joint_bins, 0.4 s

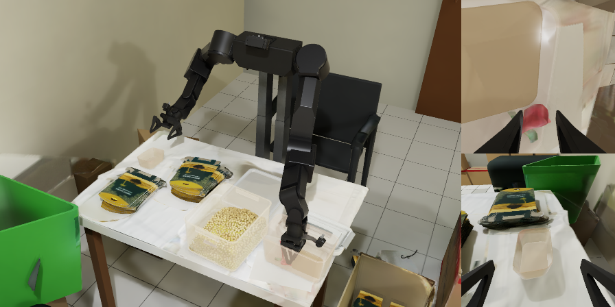R joints 47 38 -8 -116 -40 -14 -4, 240 -397 109, 95 -8 -32, -9 -100 0, 99. L joints 48 -10 14 40 54 62 -31, 598 383 34, 38 7 -92, 92 3 39, 37. Camera 1718 748 1263, -73 -39 -56, -47 88 0

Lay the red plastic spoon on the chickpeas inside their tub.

128 128 128 128 128 128 128 255 127 127 131 123 128 121 131 99
